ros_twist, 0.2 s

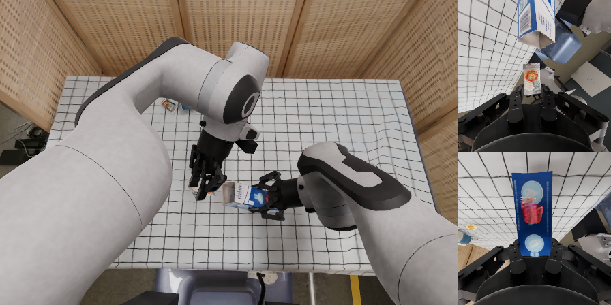R 399 -74 125, -7 76 -64, -100 -8 1, 50. L 388 75 266, -65 30 -69, -71 -55 44, 34. Camera 255 -5 857, 36 2 -93, 8 -100 1

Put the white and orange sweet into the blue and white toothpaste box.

right_twist: {linear: {x: 0.000, y: 0.000, z: 0.000}, angular: {x: 0.00, y: 0.00, z: 0.00}}
right_gripper: {position: 0.010}
left_twist: {linear: {x: 0.007, y: -0.047, z: -0.004}, angular: {x: 0.04, y: 0.13, z: -0.23}}
left_gripper: {position: 0.000}
